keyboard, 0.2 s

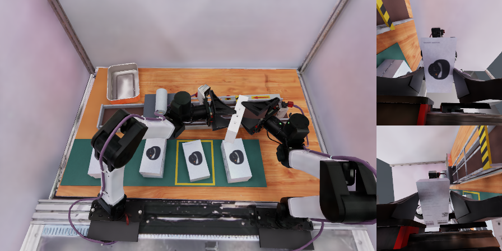R 194 655 443, -63 4 78, 0 100 -5, 86. L 144 652 416, 99 1 14, 1 -100 2, 79. Camera 855, -2 86 51, 100 2 0

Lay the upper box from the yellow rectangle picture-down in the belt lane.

L> x12
